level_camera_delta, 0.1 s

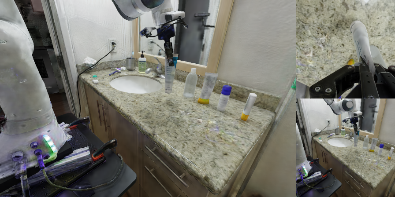R 112 136 653, 25 97 -2, 13 -1 99, 4. Camera 330, 1 44 90, 100 -2 0

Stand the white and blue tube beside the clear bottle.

R546506581498501500496
